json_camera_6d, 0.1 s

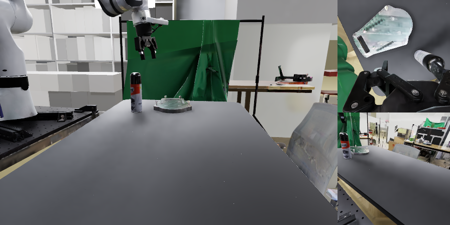R -95 -258 1131, 17 96 20, -49 26 -83, 88. Camera 272, 0 -97 -25
{"arm": {"position": [-0.095, -0.258, 1.131], "rotation": [0.853, -0.043, -0.519, -0.492, 0.259, -0.831], "gripper": 0.088}}

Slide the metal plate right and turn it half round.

{"arm": {"position": [-0.043, -0.227, 1.216], "rotation": [0.921, -0.100, -0.378, -0.342, 0.261, -0.903], "gripper": 0.048}}
